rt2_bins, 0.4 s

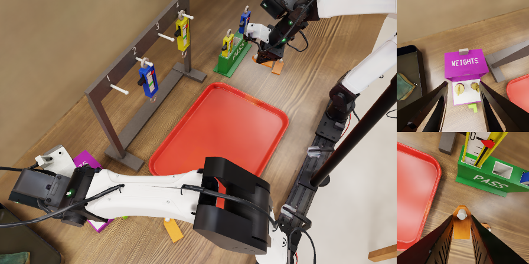R 292 -282 109, 38 3 -93, 30 -95 10, 29. L 477 353 157, 60 -23 -77, -34 -94 2, 53. Camera 110 415 794, 26 -44 -86, -86 -51 0

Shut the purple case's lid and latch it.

0 120 131 153 137 90 110 204 161 109 137 137 153 129 108
